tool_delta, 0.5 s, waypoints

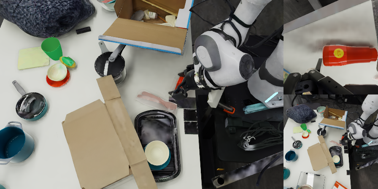R 108 838 475, -48 82 31, -46 6 -89, 88. Camera 854, -3 89 46, 100 3 0

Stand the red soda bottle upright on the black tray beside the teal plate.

R490511479500502495500
